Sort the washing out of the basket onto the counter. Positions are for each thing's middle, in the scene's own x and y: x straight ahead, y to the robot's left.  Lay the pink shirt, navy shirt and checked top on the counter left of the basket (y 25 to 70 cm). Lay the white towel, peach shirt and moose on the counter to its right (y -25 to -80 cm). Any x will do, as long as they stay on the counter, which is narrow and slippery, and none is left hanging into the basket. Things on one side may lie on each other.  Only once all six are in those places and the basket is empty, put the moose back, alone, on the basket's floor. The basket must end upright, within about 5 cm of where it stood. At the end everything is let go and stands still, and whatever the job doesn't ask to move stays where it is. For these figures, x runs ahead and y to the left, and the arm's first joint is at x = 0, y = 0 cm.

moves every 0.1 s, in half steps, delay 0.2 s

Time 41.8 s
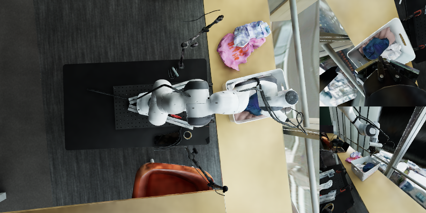C589 R667933262503600497406504534016e551832258

R499620528506470505534
R500614520505480504526
R501572512504488502517
R499534508503492500507
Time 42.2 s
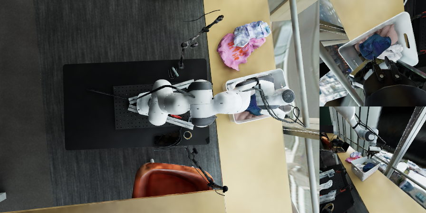C589 R667948266500600499403501523047e555835258

R499506506502492499500
R498492504502494499500
R495490504500494500500
R495490504
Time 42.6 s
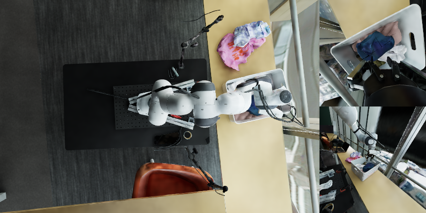C589 R668953266500600500402500522054e559838257

R495490504
R496492501
R494494499
R493496498
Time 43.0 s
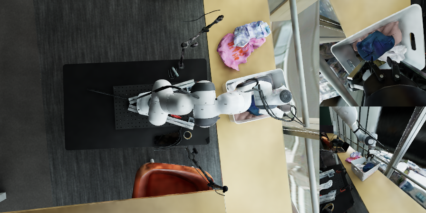C589 R668953267501600500402501520054e558837257

R493498498
R492500499
R492502499
R492502499
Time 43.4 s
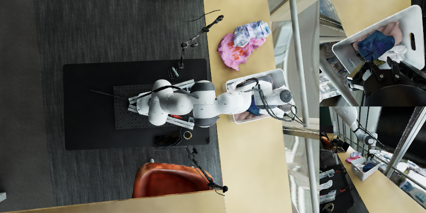C589 R668952267501600500402501519054e558837257

R493500498
R496500498
hold
hold
hold
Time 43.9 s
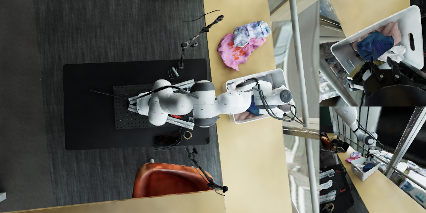C589 R667952267500600500402500519054e558837257

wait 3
R501506502
R500512500
R502518499
R504522499502502499500
R507524500
R512528499
R516530501
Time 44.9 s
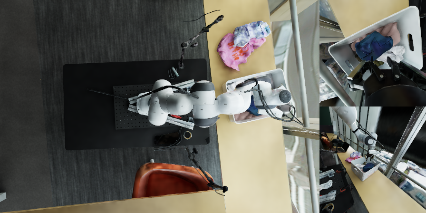C589 R665954266499600500402499519054e558837257

R518532501502504496500
R521536501501504494500
R521532501501504494500
R523534500501504494500
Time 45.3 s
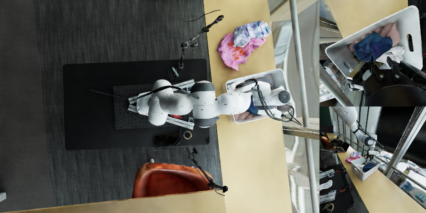C589 R665956266498600500402498520054e558837257

R523534500501504494500
R523534497501506494500
R523536497501506494500
R523536497499506496500
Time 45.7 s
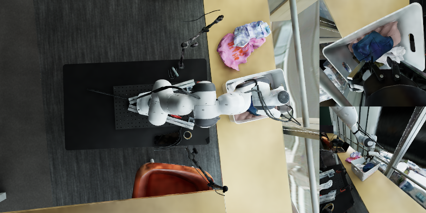C589 R665958266498600500402498520054e559838257

R522538499499506496500
R523538497498506494500
R523538497498506494500
R523538497498506494500
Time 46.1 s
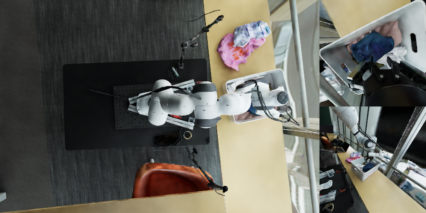C589 R665961266497600501402497520054e561839256

R523538497498504494500
R523538497498504494500
R522538499498504494500
R522538499498504494500
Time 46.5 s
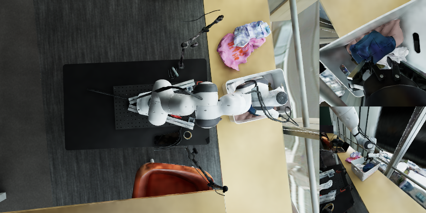C589 R665964266498600501402497521054e562841256

R522534499498504494500
R522532499498504494500
R522534499498504494500
R522536499498504494500
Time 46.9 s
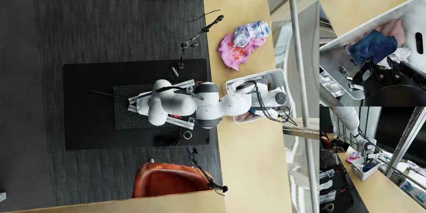C589 R665967266498600501402497521054e563842256

R522538499498504494500
R522538499498504494500
R522534499496504495500
R522534499496504495500
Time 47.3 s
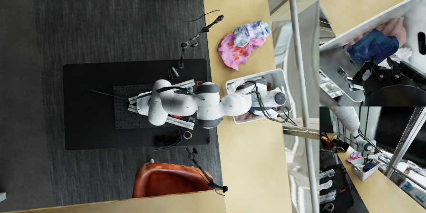C589 R665969266498600501402497521054e564843256

R522534499498504494500
R523536500498504494500
R522538499498504494500
R522540499498504494500
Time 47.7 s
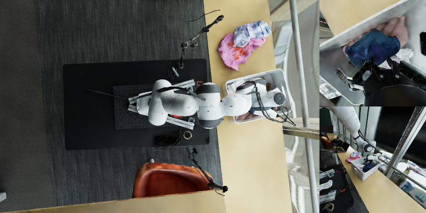C589 R665972266498600501402497521054e565844255

R522538499496504495500
R520542497496504495500
R519546498496504495500
R520548500496504495500
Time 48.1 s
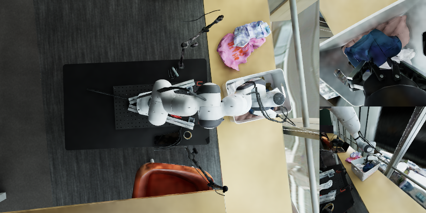C589 R665973266498600501402498521054e566844255

R520550500496504495500
R500500500500500500500
R500500500
hold
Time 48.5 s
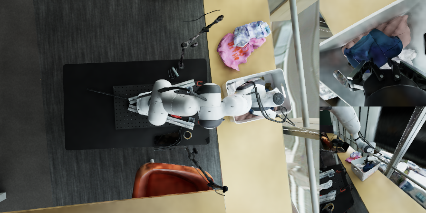C589 R665974266498600501402498521054e566845255

hold
R500504500
R503508500500502500500
R508514501
R513518500499504498500
R518522501498506497500
R518522501498506497460
R518522501498506497460
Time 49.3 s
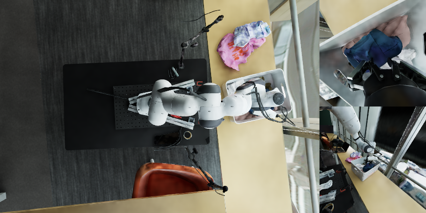C589 R665974266498600501402498521054e566845255

R517522502498504497460
R515522503498504497460
R512524503499504498467
R514520502499502498476
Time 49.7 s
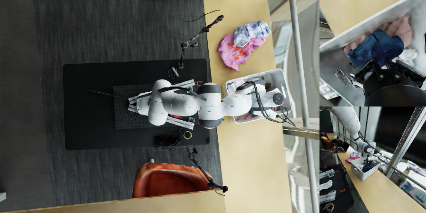C589 R666974265499600500402499522023e566845256

R516512498499502498485
R510506497499500498489
R508502497499500498489
R508500497499498498490
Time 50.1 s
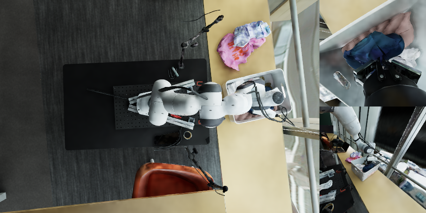C589 R667976266499600500403499524011e567846256

R508500497
R506500495
R506500495
R506498495
R506498495
R506498495
R505498496
R505498496
R505498496
R505498496
R505498496
R505498496
R505472496
R505448496
R505422496
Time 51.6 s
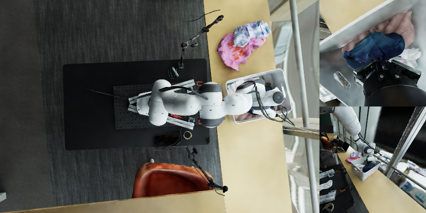C589 R667976266499600500403499523010e567846256

R499400498
R493374500
R486356505
R482332509
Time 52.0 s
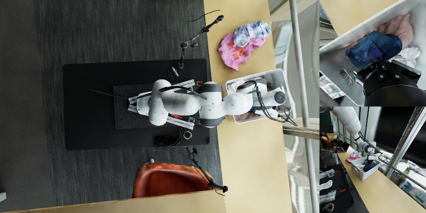C589 R670968266501600499403501524010e565843257

R477318513
R474310515
R472310516505498504490
R471330515505498504490
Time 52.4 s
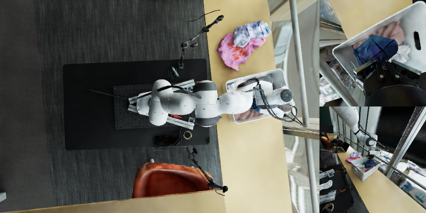C589 R670950266501600497403502524010e559838258

R473354513505496504490
R474400512505496504490
R476436511508496504490
R477462510508496504490
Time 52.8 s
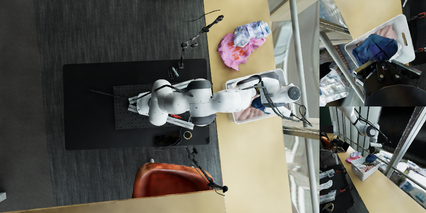C589 R670930267502600497403502525010e553833259

R478472507506494505490
R478472507506494505490
R479472506505494504490
R484472505505496504490
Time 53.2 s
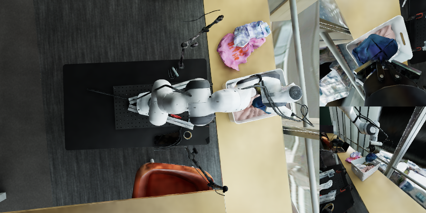C589 R669929268501600498403501525010e552832259

R487474503
R490482500
R496492501
hold
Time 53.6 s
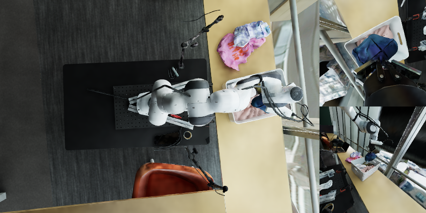C589 R667925268499600500403499523010e551832259

R498508501
R500508500
R500508500
R500508500
R500508500
R502506499
R503504500
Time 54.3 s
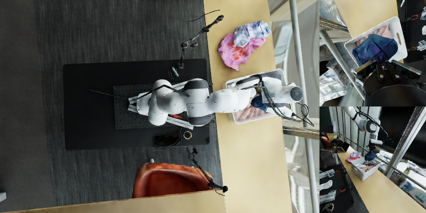C589 R667925268499600500403499523010e550831259

R504502499
R504502499
R504500499
R504500499
R504500499
R504500499
R504500499
R500500530500504497490
R496500561500508497490
R488500610499516498490
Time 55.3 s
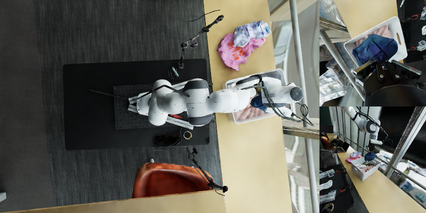C589 R667925269499600500403499523010e550831260

R480502649499520498490
R475502675499524498490
R474502683497526500490
R474502681497528500490
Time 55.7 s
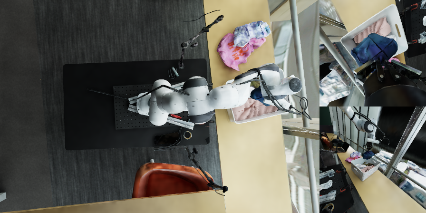C589 R665925287500600501405499531010e550831263

R478502675496528501490
R486500672494528499490
R490500671494528499490
R492510664493528500490
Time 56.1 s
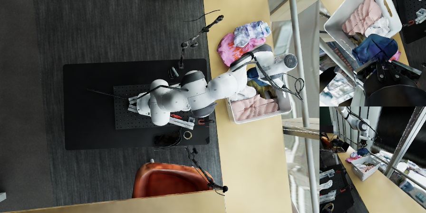C589 R659925316500600503410498544010e551833271

R492520657493526500490
R495550625492518503490
R500574596492512503490
R507600555492508503490
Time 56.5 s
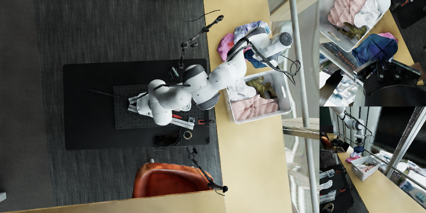C589 R656928342501600503416499554010e555837278

R515616529493504500490
R519624511495502496490
R517628502495502496490
R512622499495502496490
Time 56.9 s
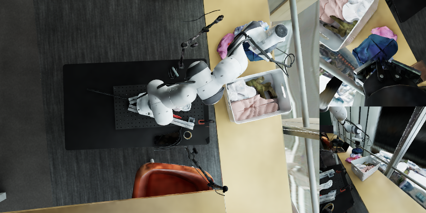C589 R655944349498600502417497556010e561844283

R506614498494500495490
R503594498494500495490
R502576499494500495490
R500564497494500495490
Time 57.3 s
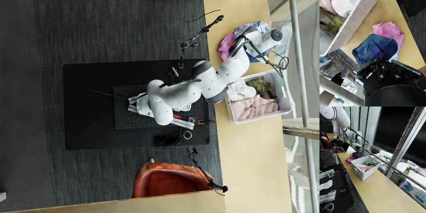C589 R656962349498600503418497557010e566850284

R502558496494500495490
R502540496492500496490
R502524496492498496490
R502510496494498495528
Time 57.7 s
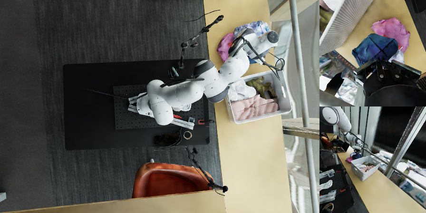C589 R656971349498600503418497557010e569854285

R503502498494500495528
R502502496494500495528
R501502494492500496519
R499502496493498498510
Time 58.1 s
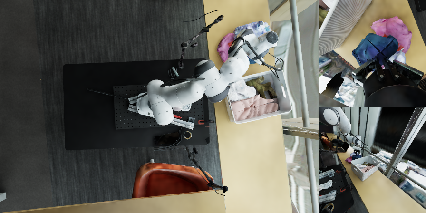C589 R657972350499600503418497557029e569855286

R499500496
hold
R499498496
R499498496
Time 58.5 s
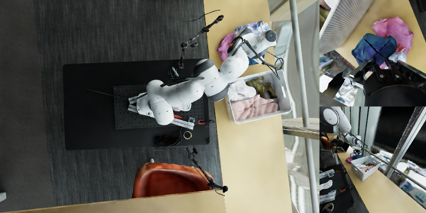C589 R657973349500600500418500557039e569855287

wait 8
R499466498
R500436500
R499402488500500500531
R493382478503500500531
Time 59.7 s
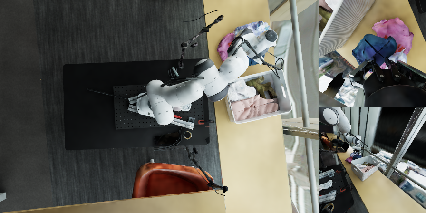C589 R657971348500600499418500557039e568853286

R483388435503500500529
R473406395505500504520
R460442369506510505511
R454470361506522505500
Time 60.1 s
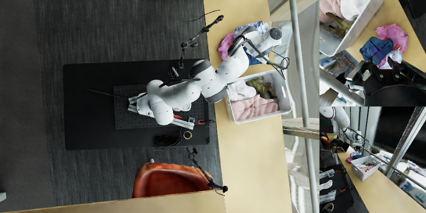C589 R659953342502600497418503558068e563846283

R451490366507534502500
R452500375508544501500
R456504383509550498500
R460506385508554497500
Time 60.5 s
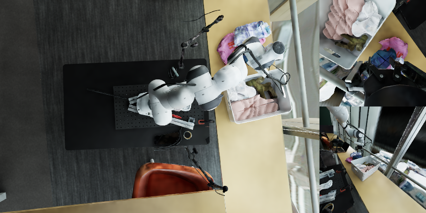C589 R655949320499600496428501569070e556837275

R463504385506556495500
R465502386508556494500
R467504387508558494500
R468506389508558494500
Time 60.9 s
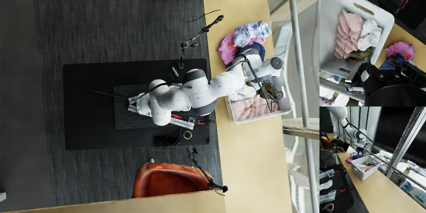C589 R651949301497600496449502586070e550832269

R471528396508548494500
R473550405508538494500
R479584433506524495500
R484610459506516495500
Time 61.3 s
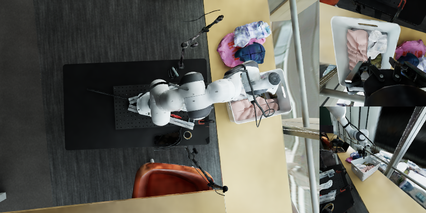C589 R648951282497600497471502596070e547830266

R493618488506508495500
R501618504506504495500
R507586510505504494500
R509554508504504495500
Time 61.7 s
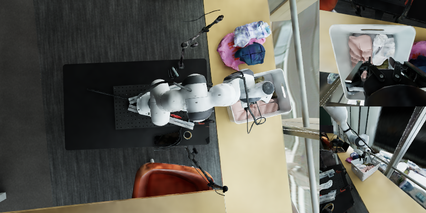C589 R645965276497600498476501597070e550831264

R512526506504502495500
R511510504502502493500
R514506505502502493500
R511508504502502493500
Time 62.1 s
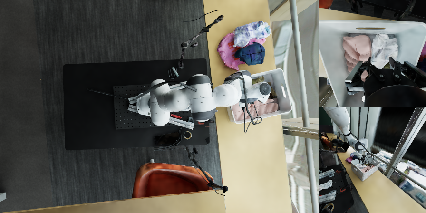C589 R644971277497600499477500597070e553834264

R507508502
R502510503
R498510501
R498508501
